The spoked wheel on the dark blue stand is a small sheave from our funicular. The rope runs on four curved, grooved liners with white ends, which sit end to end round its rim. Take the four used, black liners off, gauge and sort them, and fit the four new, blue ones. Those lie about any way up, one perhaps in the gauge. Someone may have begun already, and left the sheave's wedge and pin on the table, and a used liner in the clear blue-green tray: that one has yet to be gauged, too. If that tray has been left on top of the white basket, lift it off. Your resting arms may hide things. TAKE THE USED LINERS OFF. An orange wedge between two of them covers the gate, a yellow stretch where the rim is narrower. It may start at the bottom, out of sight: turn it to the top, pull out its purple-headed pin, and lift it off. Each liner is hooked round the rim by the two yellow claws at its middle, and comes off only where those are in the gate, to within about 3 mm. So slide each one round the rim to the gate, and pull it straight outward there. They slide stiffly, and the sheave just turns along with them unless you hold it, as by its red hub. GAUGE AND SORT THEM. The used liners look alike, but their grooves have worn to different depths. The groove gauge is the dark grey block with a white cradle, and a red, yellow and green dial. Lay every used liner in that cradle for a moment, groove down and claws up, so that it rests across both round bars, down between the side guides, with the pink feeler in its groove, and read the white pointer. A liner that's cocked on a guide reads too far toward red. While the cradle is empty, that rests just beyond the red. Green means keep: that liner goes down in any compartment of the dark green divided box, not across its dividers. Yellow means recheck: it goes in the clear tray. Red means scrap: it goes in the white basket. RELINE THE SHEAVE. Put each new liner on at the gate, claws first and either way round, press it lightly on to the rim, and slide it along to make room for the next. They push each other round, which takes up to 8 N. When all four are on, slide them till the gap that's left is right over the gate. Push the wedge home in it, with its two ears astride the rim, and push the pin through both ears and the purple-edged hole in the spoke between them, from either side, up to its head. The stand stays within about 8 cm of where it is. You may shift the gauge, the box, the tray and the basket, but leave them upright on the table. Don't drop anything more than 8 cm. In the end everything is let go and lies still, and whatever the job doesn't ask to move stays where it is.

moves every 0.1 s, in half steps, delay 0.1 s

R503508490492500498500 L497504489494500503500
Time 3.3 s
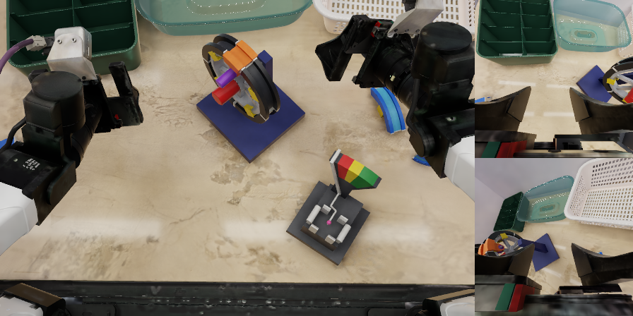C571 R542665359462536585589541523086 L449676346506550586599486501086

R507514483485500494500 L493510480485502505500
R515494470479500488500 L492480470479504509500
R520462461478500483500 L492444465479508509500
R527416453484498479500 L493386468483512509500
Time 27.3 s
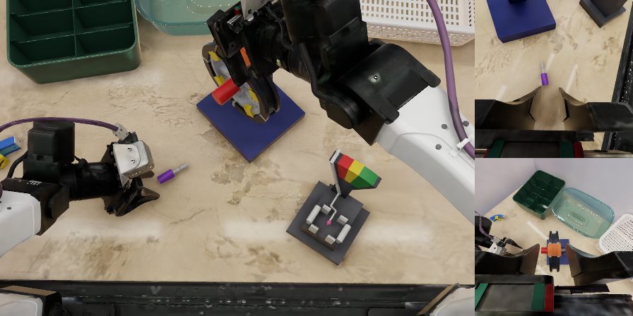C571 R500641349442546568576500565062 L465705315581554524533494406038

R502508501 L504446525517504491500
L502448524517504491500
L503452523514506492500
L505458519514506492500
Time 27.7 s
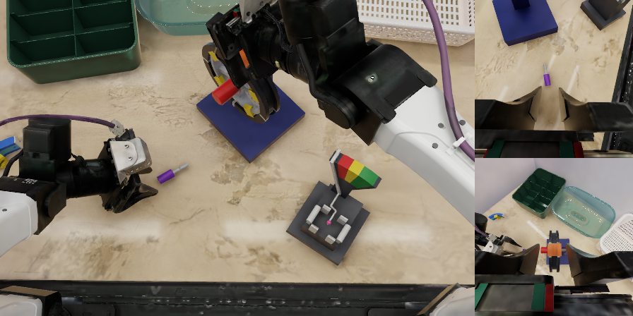C571 R500642349442547567575499566062 L464702317581553526533496406038

L506460517512506491500
L507462516512506491500
L507462516512506491500
L507462516512506491500
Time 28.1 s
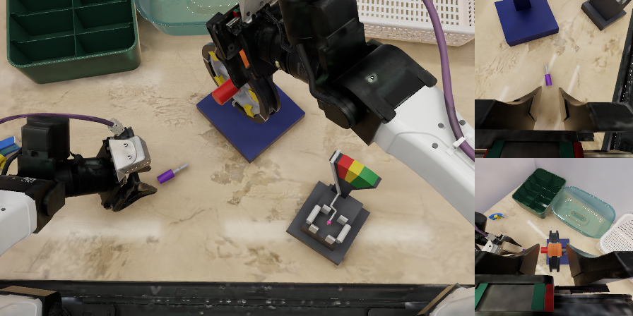C571 R500642349442547567575499566062 L464702317581553527533496406038

L508466514510506490500
L508474507507506492500
L507488500503504495500
L504496498
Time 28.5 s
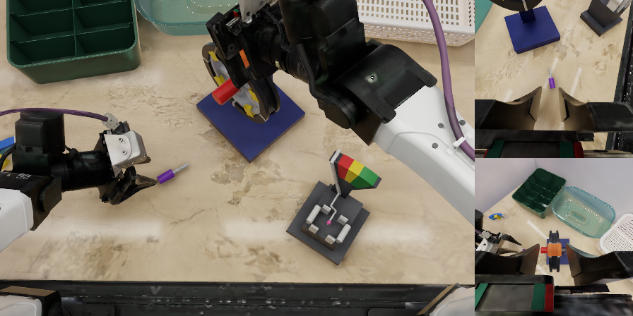C571 R500642349442547567575499566062 L465697319583549528532500405038

hold
hold
hold
hold
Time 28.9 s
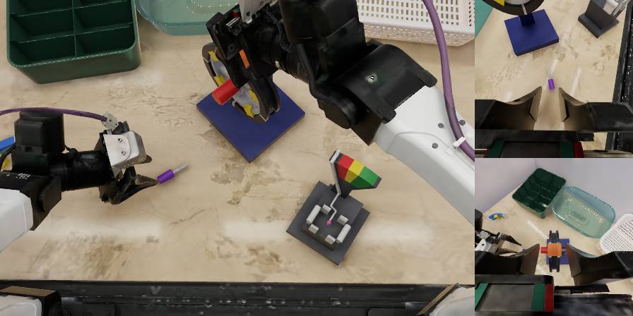C571 R500642349442547567575499566062 L465697319584548527531500405038

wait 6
R501496505502500504500
R501492510506500506500
R504508509507500508500
R507524508508500509500
R509518508509502508500
R506504506509502508500
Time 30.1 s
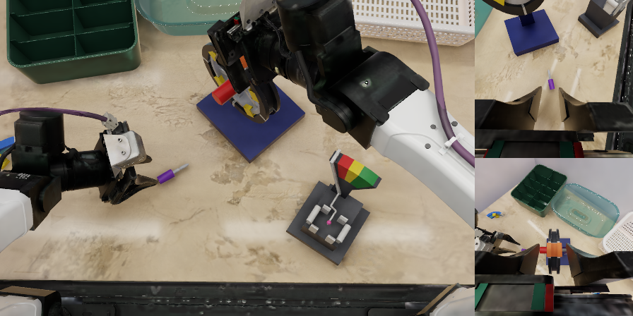C571 R500649349442548566575500566062 L465697319584548527531500405038

R501482505513500510500
R501482503511500509500
R503490499508500507500
R504490500508500507500
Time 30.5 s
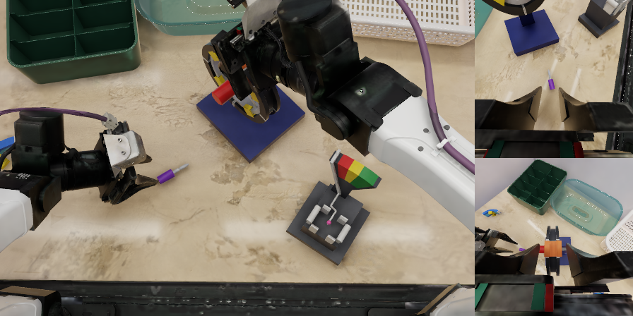C571 R500653349442547566575500566062 L465697319584548527531500405038

R504490500508500507500
R504492500506500506500
R504490500507500504500
R504484500507500504500
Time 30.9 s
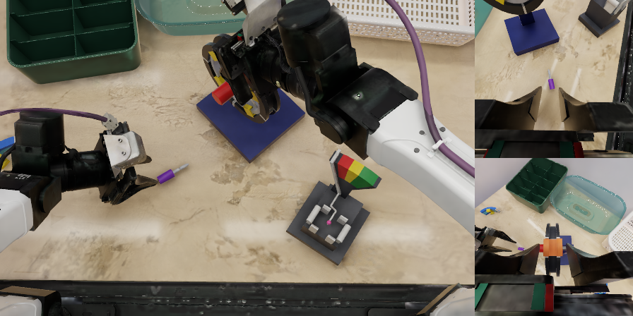C571 R501656349442548566575500566062 L465697319583548527531500405038

R504484500507500504500
R504482500507500504500
R504480500507500504500
R504478500507500504500
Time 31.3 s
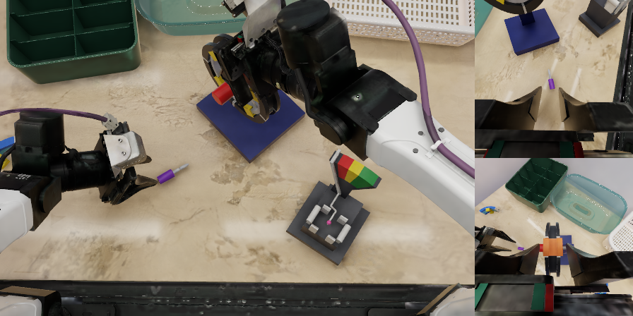C571 R501656349442548566575500566062 L465697319583548528531501405038

R503478502507500504500
R503478499507500504500
R502480501506500506500
R502484501504500505500
R501490503
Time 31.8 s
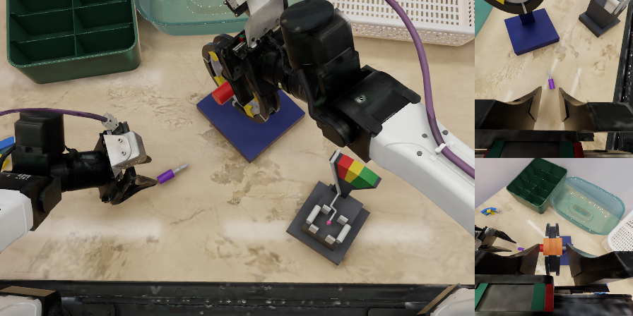C571 R501655349442547567575500566062 L465697319583548528531501405038

hold
R498504499
R498504499
R498504499
R498504499
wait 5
R500504500500502500462
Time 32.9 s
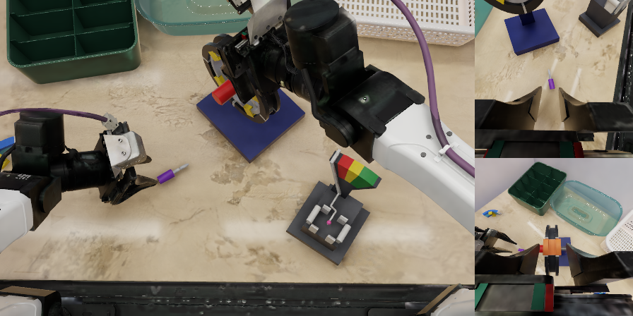C571 R501653349441545567575500566062 L465697319583548528531501405038

R500504500500502500462
R500504500500502500472
R503502502500502500487
R503502502500502500487
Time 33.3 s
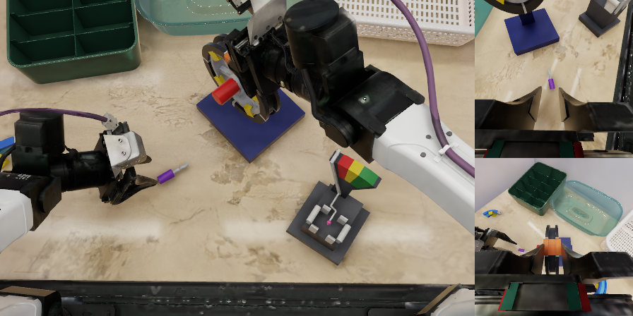C571 R501653349441544567575500566038 L465697319583548528531501405038

R502504501500502500487
hold
hold
R503504499
R504504500
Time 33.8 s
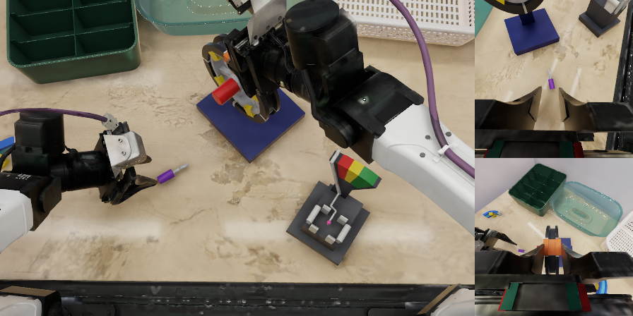C571 R501653349441544568575500566038 L465697319583548528531501405038

R503504499
R503502499
hold
R504504500
R504502500
R503502499
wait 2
R504502500
R505504499498500496490
R505504496
R504498493496500495490
R505490491494500494490
R507480492494500494490
R506470494496500495490
R506458494498500496490
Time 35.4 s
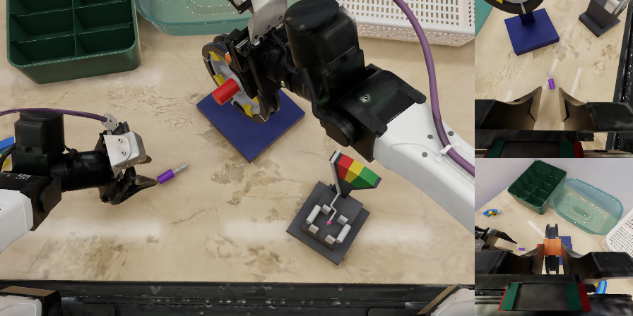C571 R502653348442547567575501566038 L465697319583548528531501405038

R503446495499500497490
R497424501503500502490
R493402508509498505490
R491394511515498511490
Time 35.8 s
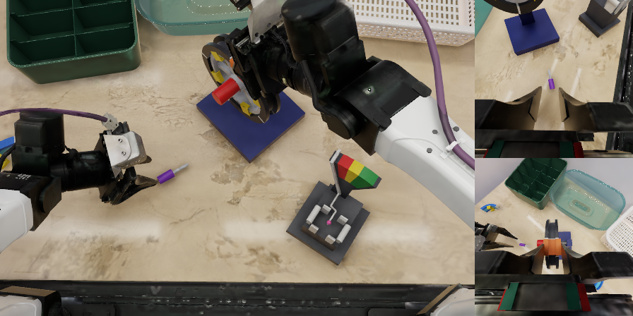C571 R503653347444553564576501565038 L465697319583548528531501405038

R489386512520498514490
R488386514525498517490
R489400512523498516490
R493428508518498513490
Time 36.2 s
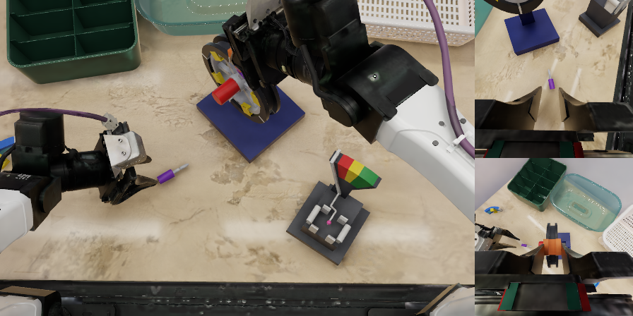C571 R503647347444552564576501565038 L465697319583548528531501405038

R491444508515498511490
R489448507513498510490
R489448507513498510490
R489452507513498510490
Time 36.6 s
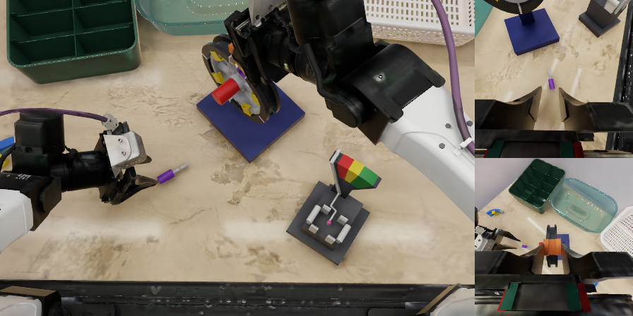C571 R503644348444550566576501565038 L465697319583548528531500405038

R491462504510498506490
R494476503507498504490
R496486500
R496496500
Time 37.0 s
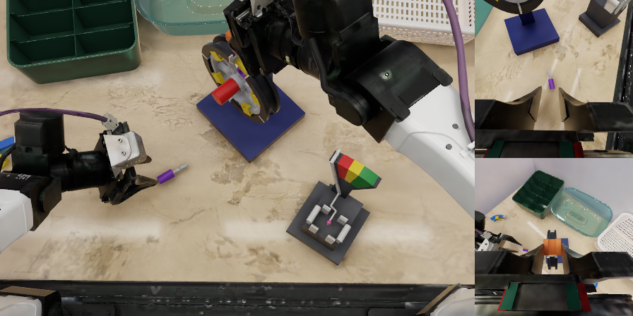C571 R502640349442546568576500565038 L465697319583548528531501405038

R497502498
R498504496
R498504496
R498504496
R499504497
R499504497
R501504498
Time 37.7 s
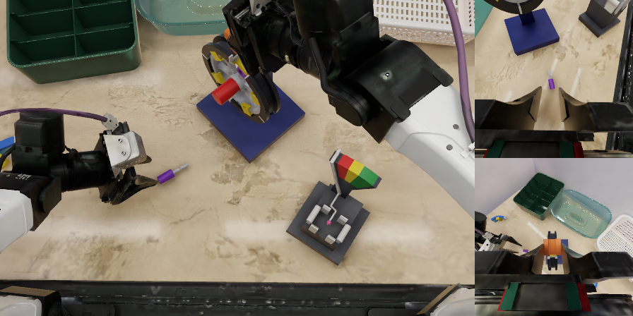C571 R502638349442545568576500565038 L465697319583548528531500405038

R501504498
R499504497
R501512487491502499490 L498494508503498499512
R502520476483506497490 L496490519504496500512
R490520453472508496490 L491474543510490499509
R482520434464510495490 L483458569517486498500
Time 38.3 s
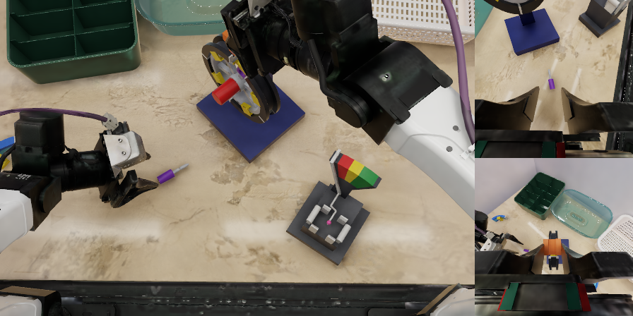C571 R501639347442546567576501566038 L465697319583548528531501405050

R478512430462510494490 L479446587522482499500
R476520433459510495490 L476432602528482500500
R479538437456510493490 L475428603529480498500
R477556440453512489490 L473428602529480498500
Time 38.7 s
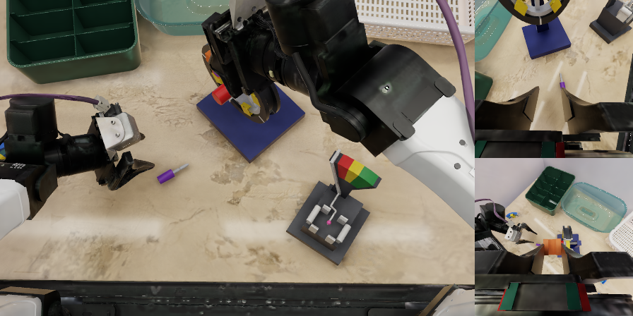C571 R495633336440551561575509566038 L463692329582545536537506407050

R482564455459510488490 L477442584523482500500
R483566458457510487490 L477440584525482501500
R486564457457512487490 L474436589525482501500
R481560452456512488490 L470428600528480500500
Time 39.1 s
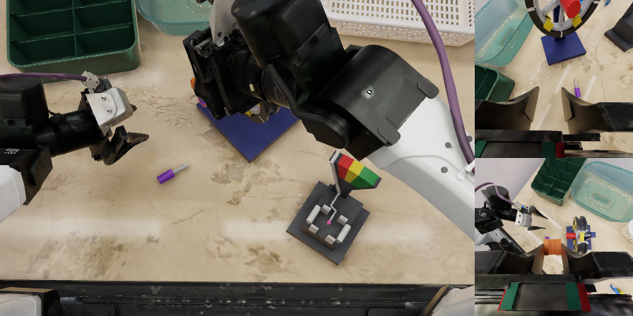C571 R491636329441560553575518563038 L461686339579541545543514411050

R485556459461510487490 L473436586525482501500
R486560460460510486490 L474434584526482499500
R488562461458512485490 L473434586526480499500
R485568454455512486490 L468426599529478498500
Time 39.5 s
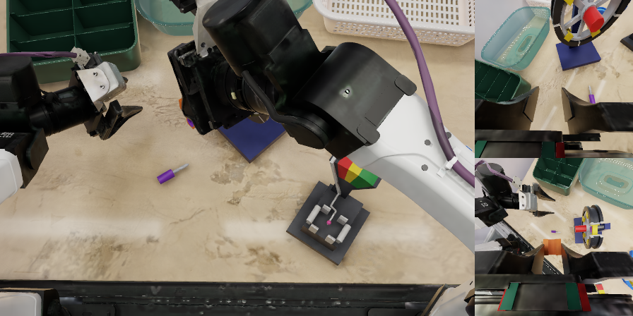C571 R487639323443568546577525559038 L458680349576536553549521415050

R489564459462508485490 L472432585526480499500
R488568454459510483490 L470430584526482499500
R485568450454512483490 L471428587526482499500
R482566451454512483490 L470428589525482501500
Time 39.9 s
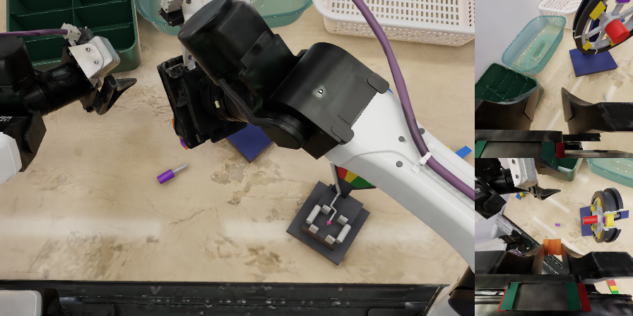C571 R484644318446575539580530552038 L456674359573531561555527421050

R481580441448514479490 L473436579522484501500
R484590435442516476490 L476446562519486499500
R484598431438518471490 L481456545516490500500
R485604429437520468490 L483464534512490500500
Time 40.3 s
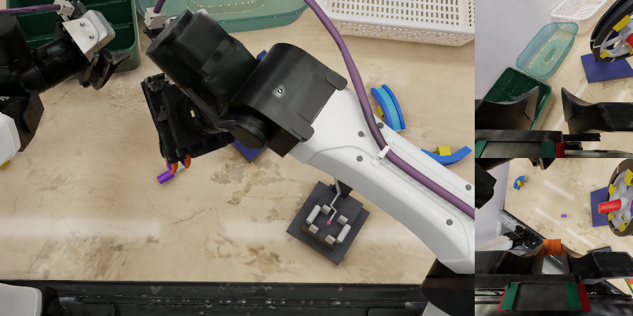C571 R479650311451583527583535543038 L454669367570527566558532425050

R490608429438522464490 L485466526511492502500
R494610430439524462490 L486466524511492502500
R500610433440526460490 L486466524511492502500
R503610435441526459490 L487468523511494502500
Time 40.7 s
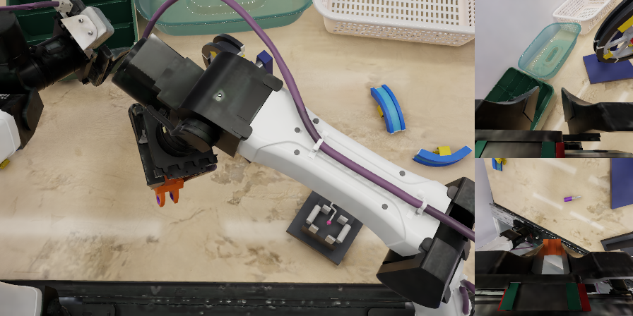C571 R475663304462592510590534529038 L454669368570526567559533426050

R509612441444526456490 L489472519509494501500
R511612444446526453490 L490482513507496500500
R518588453458522462490 L494494506
R522586462462520462490
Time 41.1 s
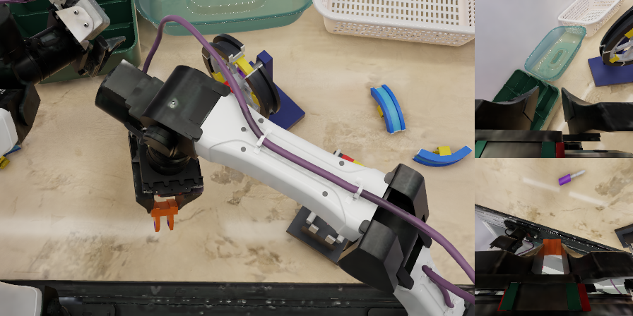C571 R472677298475597494596525514038 L452665371568524570560536429050

R527588469464520463490
R528586475466518462490 L501504498
R533596482468516463490 L501504498
R538586490473514466490 L501504498
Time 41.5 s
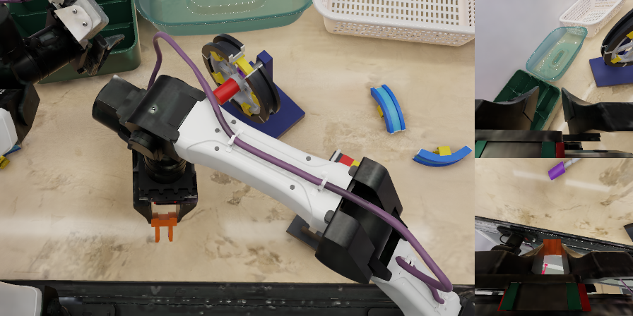C571 R471687296484598485598517506038 L452665371568523570561537430050

R541570494476512470490 L501504498
R542564492477510473490 L501504498
R543566493477510473490 L501504498
R542560492478510474490 L501504498
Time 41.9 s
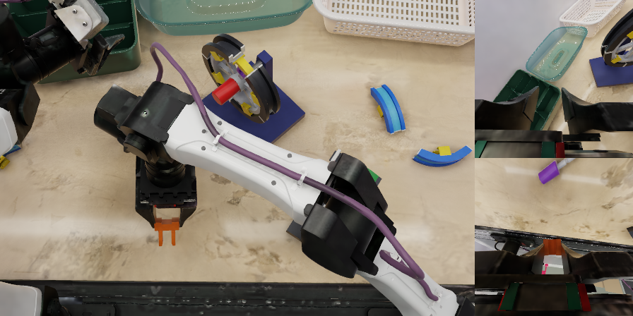C571 R472693296488598482599513504038 L452665372568523570561536429050

R543554490480510475490 L501502498
R543552490480510475490 L501504498
R544552488480510475490 L501504498
R545554489478510474490 L502502497
